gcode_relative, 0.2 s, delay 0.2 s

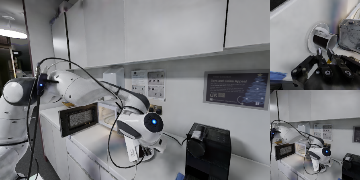R 491 -392 137, 52 45 -73, 41 62 67, 24. Camera -13 -704 541, 80 58 -13, 58 -81 -2

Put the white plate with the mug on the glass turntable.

G91 G1 X0.3 Y-0.1 Z-12.9 A1.9 B-0.6 C-0.3 S24.7
